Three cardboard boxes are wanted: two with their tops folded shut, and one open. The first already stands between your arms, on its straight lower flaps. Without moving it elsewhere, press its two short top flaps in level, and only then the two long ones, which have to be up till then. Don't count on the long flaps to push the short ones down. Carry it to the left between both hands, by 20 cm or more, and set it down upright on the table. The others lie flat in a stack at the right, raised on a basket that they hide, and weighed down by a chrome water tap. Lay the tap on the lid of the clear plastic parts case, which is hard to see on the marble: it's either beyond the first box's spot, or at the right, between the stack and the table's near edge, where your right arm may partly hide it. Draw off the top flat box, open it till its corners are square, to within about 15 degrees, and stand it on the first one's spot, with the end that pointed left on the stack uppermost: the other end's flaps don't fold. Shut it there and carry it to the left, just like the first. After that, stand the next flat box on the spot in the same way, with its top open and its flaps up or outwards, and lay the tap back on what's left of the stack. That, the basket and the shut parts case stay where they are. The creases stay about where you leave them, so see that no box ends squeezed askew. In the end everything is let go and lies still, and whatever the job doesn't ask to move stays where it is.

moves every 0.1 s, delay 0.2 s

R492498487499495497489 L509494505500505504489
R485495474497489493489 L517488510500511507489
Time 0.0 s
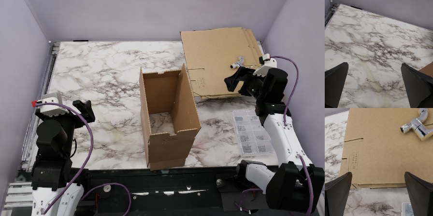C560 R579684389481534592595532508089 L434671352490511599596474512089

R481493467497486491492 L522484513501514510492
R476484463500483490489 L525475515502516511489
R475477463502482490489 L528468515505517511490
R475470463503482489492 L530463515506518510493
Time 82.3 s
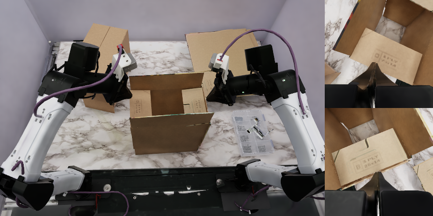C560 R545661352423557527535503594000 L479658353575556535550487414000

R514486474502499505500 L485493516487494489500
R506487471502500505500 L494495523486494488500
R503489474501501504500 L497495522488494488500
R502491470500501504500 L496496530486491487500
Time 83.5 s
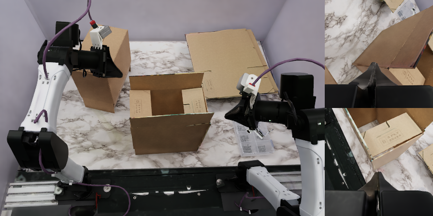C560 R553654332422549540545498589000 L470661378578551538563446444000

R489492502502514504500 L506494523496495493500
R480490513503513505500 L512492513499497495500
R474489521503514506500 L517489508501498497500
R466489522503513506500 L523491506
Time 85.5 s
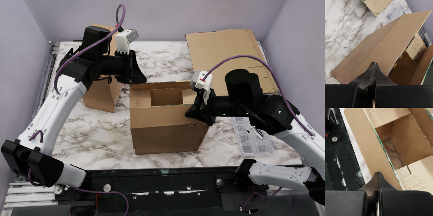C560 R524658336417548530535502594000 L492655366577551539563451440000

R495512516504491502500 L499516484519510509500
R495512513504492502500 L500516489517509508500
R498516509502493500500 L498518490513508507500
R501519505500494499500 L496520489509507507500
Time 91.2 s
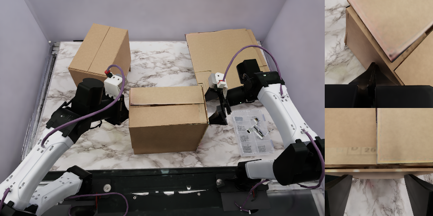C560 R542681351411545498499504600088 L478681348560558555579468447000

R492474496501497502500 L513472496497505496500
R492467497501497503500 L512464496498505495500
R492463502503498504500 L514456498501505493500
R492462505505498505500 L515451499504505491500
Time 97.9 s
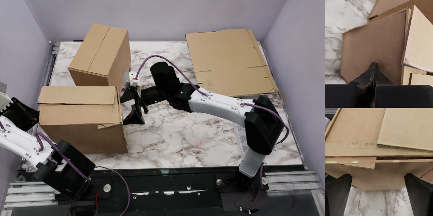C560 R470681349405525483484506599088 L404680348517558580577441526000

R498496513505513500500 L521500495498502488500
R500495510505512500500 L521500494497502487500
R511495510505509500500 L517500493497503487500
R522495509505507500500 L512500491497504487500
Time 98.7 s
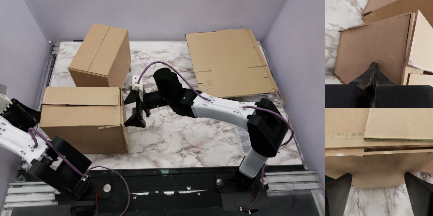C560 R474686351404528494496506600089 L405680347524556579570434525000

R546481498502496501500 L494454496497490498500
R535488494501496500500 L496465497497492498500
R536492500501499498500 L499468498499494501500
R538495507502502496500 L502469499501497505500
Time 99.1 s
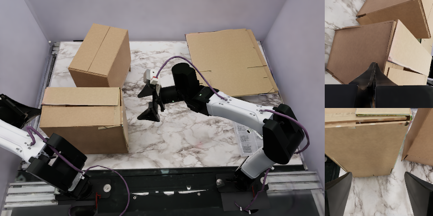C560 R486681356403526499499502600089 L404669346522555580565430530000

R542495513503505496500 L502464501503499510500
R538494522505509495500 L509469503506505515500
R532495527507512493500 L516479505507510517500
R522497521505510494500 L515490505505510513500
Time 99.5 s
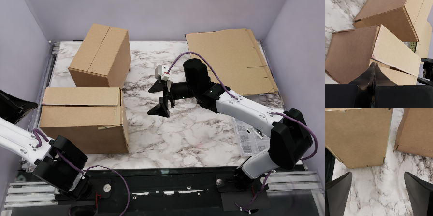C560 R497680362404528506506499600089 L404659346516553583568433530000

R521495526506512493500 L518493507506513516500
R521491532508514493500 L520495509508515519500
R524488539510516493500 L526495512509518521500
R525487544511518492500 L528493513510519523500
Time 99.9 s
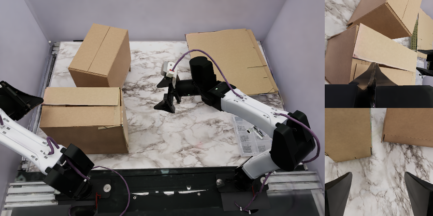C560 R501683368407533516515495599089 L412655347521550584575437519000

R525489546510518492500 L525492514511517523500
R525491546510518491500 L522494515511516523500
R526493546509519491500 L519496516510514522500
R527492545510519491500 L517496517510513523500
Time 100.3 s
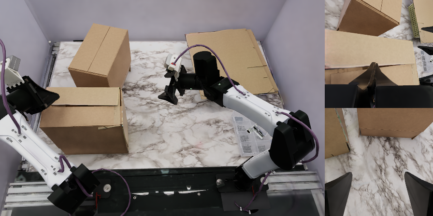C560 R507682379414537534530484594089 L425653350532545583586449494000

R527490545510519491500 L516496518510511523500
R527488546511519491500 L515496519511511523500
R527486548511519491500 L516495520511510523500
R528485549512520492500 L515494521512510523500
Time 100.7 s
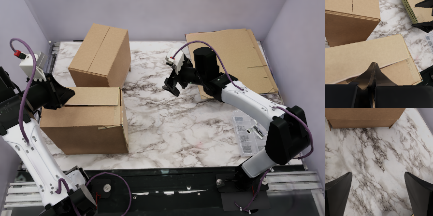C560 R512683391424541551544475586089 L438651351544542579589465469000

R529483551513521492500 L515494522512509521500
R530482552514522492500 L513494522512508520500
R526480543513518493500 L505494521511504517500
R526480543513518493500 L502494520510502515500
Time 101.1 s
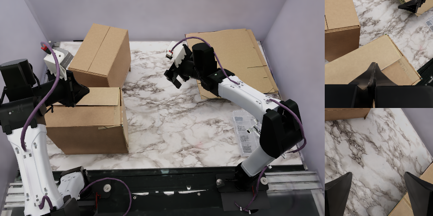C560 R519685405441543568557463573089 L450650353555542572583482447000

R527480545514519493500 L501493519510501514500
R524479540513517495500 L499492518509500512500
R526482542513519494500 L497492517509499510500
R528483543513520494500 L494490516508497508500
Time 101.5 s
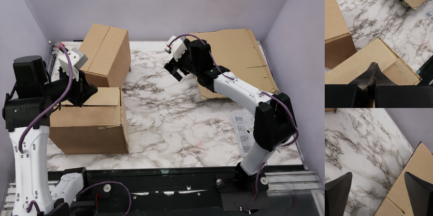C560 R523686415454541579563453562089 L455651353558543569579489440000

R524479538512517495500 L493489516509497507500
R526481540512518495500 L492490516508497507500
R529482542513520494500 L490489516508496507500
R525480536512517495500 L490489515508496507500
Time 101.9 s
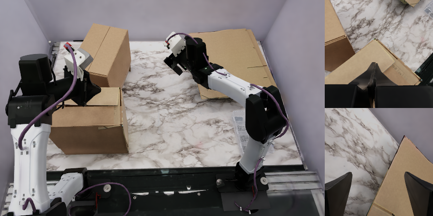C560 R528689426471538588569444547089 L457652354560544567577490437000

R527483538512519494500 L490489515508495507500
R529485539512520493500 L490489514508495506500
R525480534512517495500 L491490513507496506500
R526484537511518495500 L493493510505497504500
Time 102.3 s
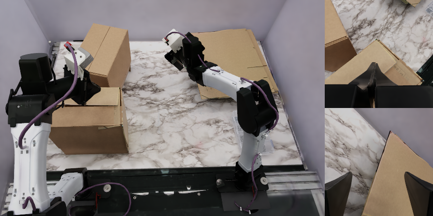C560 R532691436487532594571436531089 L456651355558544568578494438000

R526486539511518494500 L495497506503497503500
R521481536511515496500 L498500502
R519492534509511497500 L499501500
R517500531506507498500 L501502498
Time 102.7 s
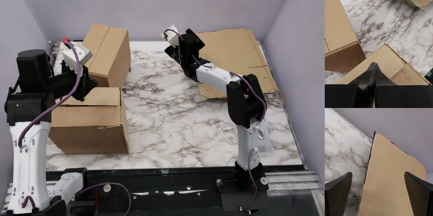C560 R536693447502525597570431516089 L454649358554543572580500440000

R514496529506505500500 L501502498
R513500526505503500500 L501502498
R511501520504502500500 L501502498
R508495517504501501500 L501503499
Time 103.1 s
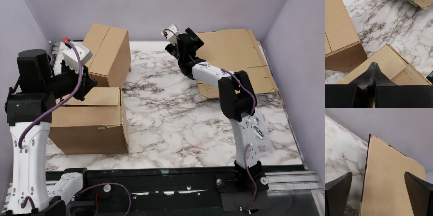C560 R538699453507523597569429512089 L454649358554542573580501440000

R507494515504501501500 L501503499
R506492513504501501500 L501503499
R506490513504500501500 L501503499
R506490512504500501500 L501503499
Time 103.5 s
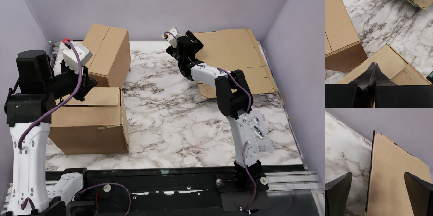C560 R539705456508523597569429511089 L454648358554542573580501440000

R506490511504500501500 L501502499
R506490511503500501500
R505491511
R505493510
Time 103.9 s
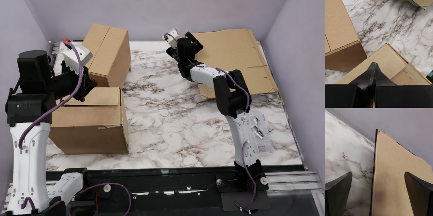C560 R539708457508523597569429511089 L454649358554543573580500440000

R505491510
R505487509
R505484509
R505483509503500501500
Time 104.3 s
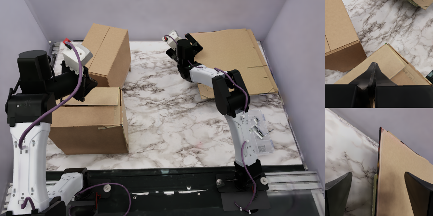C560 R539710457508523597569429511089 L454649358554543573580500441000

R505483509
R506483509
R505486507
R504492503
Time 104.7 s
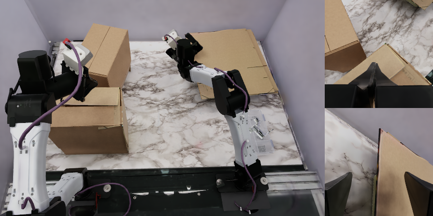C560 R539709458508522597570429510089 L454649358554543573580500440000

R501497500
R498499499
R498499499
R498499499
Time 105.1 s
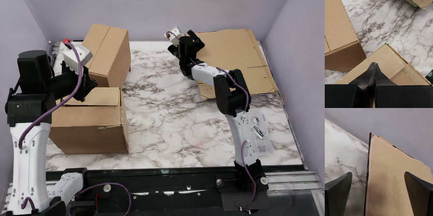C560 R541707460509520598570429508089 L454649358554543572580500440000

R499498499
R499498499
R499498499
R498497499
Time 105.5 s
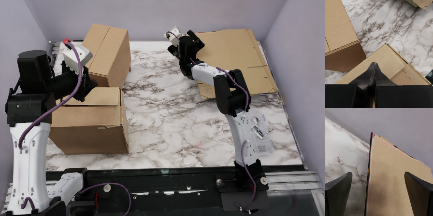C560 R541707460508521597570429509089 L454649358554543572580500440000

R499497499
R499497500
R500497500
R500497500
R500497500
R500497500
R500497500
R500497500
R500498500
R500498500
R510497497500506498500
R520497494501512497500
R524496493501515496500
R525496492501516496500
R517494495502511498500
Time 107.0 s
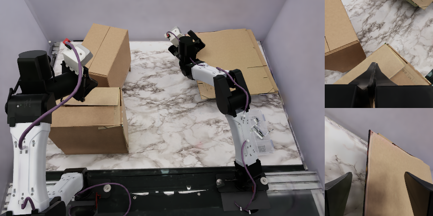C560 R543707459513521597569428507089 L454649358554543572580500440000

R510492498503507500500
R506486500507505502500
R505480502510505503500
R505476503512505504500
